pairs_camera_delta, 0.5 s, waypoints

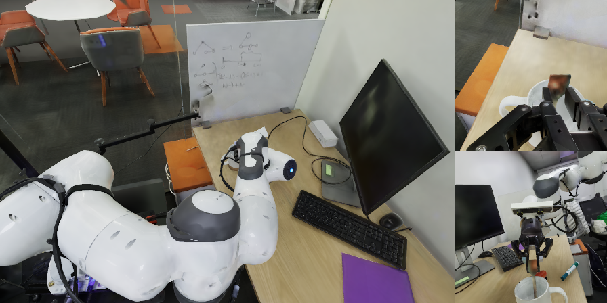R 51 -18 1022, -44 -23 87, 84 -44 32, 22. Camera 892, 8 -67 -74

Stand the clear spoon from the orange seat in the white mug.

position x=+0 y=-4 z=+10 rotation rx=+0.8 ry=+0.1 rz=+0.2 grip=-22
